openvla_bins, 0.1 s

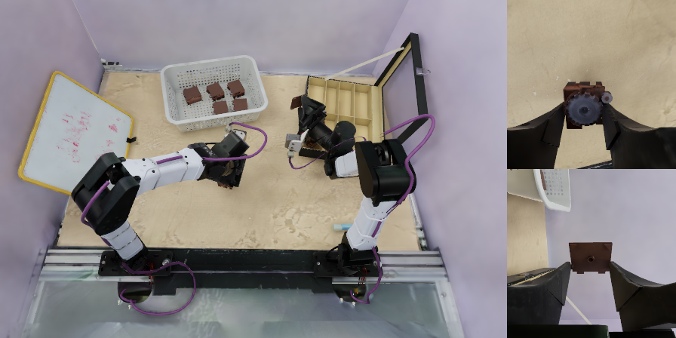R 151 -200 1010, -69 -66 30, 4 -45 -89, 56. L -80 26 1005, 13 0 99, 96 25 -13, 49. Camera 975, 4 -46 -89

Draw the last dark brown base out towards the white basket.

128 128 128 128 128 128 42 120 124 135 128 121 115 20
